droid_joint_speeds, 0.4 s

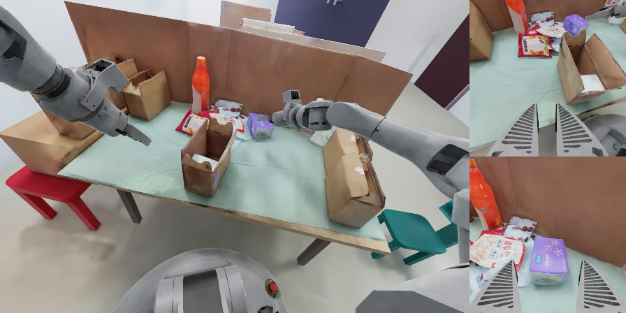R joints -5 -71 -55 -99 90 -26 -26, 731 -371 146, 82 1 -57, 1 -100 0, 118. L joints -92 64 142 -126 -119 42 16, 506 137 236, 41 -33 -85, -62 -78 0, 34. Base. Head -15 45. Camera 45 11 603, 69 -24 -69, -22 -97 12

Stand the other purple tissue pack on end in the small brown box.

[-0.16, 0.12, 0.10, 0.12, -0.15, 0.04, 0.04, 0.00, 0.00, 0.00, 0.00, 0.00, 0.00, 0.00, 0.00, 0.72, 0.000, 0.000, 0.000, 0.00, 0.00]
